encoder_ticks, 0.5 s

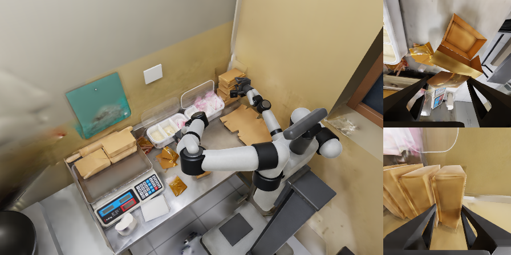R joints 10 5 17 -118 -81 -9 -28, 591 -317 192, 98 -11 -18, 18 -3 98, 49. L joints -82 55 -86 -112 17 59 -57, 387 209 183, -2 10 -99, -98 -20 0, 79. Camera -211 623 1251, 50 -38 -78, -60 -80 1
2165,2106,2244,705,1121,1944,1726,49,1114,2669,1075,769,2243,2717,1403,79

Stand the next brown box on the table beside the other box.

2165,2106,2242,705,1121,1946,1726,38,1075,2634,1010,650,2199,2713,1419,76
